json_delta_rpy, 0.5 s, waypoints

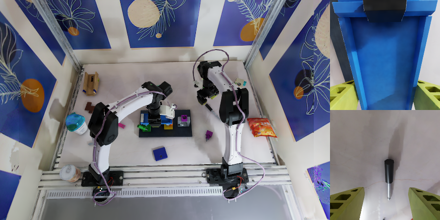R 400 -254 75, -8 -14 -99, 52 -85 8, 53. L 282 41 92, -1 0 -100, -100 2 1, 60. Camera -169 -15 949, 51 1 -86, -2 -100 -2

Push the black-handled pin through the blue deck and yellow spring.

{"right": {"position": {"x": 3.7, "y": -7.4, "z": -13.0}, "rotation": {"roll": -4.3, "pitch": 0.6, "yaw": 0.7}}, "left": {"position": {"x": 0.0, "y": 0.0, "z": 0.1}, "rotation": {"roll": 0.0, "pitch": 0.0, "yaw": -0.1}, "grip": 0.21}}
